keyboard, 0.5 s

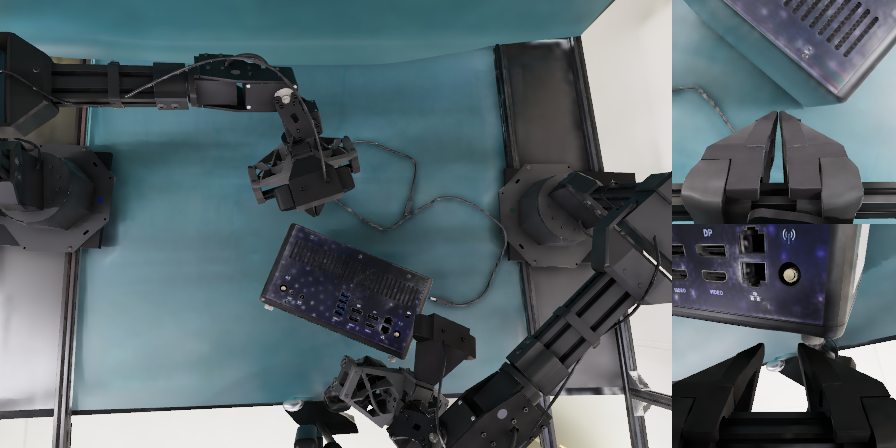R 73 640 -99, -29 93 24, 87 36 -34, 24. L -5 638 139, 18 84 -51, -95 1 -32, 0. Camera 815, 4 98 18, 100 -4 0

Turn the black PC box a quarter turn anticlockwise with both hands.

R> d1 r2 w19 x24 L> a7 f3 s30
